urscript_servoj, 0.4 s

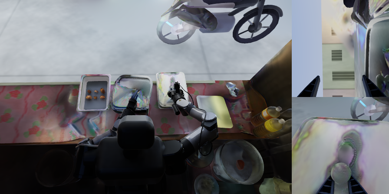R joints -66 -76 89 -92 14 25 23, 587 -321 112, 87 10 -48, 14 -99 4, 17. L joints -24 23 -50 -115 132 -44 -69, 481 -24 214, 93 -38 1, 1 0 -100, 60. Camera -139 -49 1292, 48 -3 -88, -3 -100 2
servoj([-1.1570, -1.3315, 1.5598, -1.6114, 0.2459, 0.4434, 0.4061]) # right
rq_move(211) # right
servoj([-0.4210, 0.3968, -0.8647, -2.0051, 2.3026, -0.7674, -1.2007]) # left
rq_move(104) # left

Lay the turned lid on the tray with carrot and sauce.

servoj([-1.1159, -1.2999, 1.5379, -1.5756, 0.2951, 0.4429, 0.4342]) # right
rq_move(255) # right
servoj([-0.4223, 0.3980, -0.8663, -2.0051, 2.3022, -0.7698, -1.2029]) # left
rq_move(103) # left
